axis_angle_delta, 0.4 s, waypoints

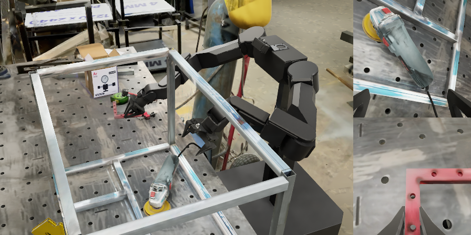R 671 -192 74, 72 -13 -68, -17 -99 0, 16. L 529 293 217, 60 -15 -78, 28 -88 39, 89. Camera 996 1425 1175, -28 -78 -56, -94 34 0

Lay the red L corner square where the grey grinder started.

right position: -3.7 9.0 -0.8; rotation: 0.24 0.29 0.93 2.6; gripper: 0.0
left position: 0.0 0.0 0.0; rotation: 0.00 -0.03 1.00 0.1; gripper: 9.0
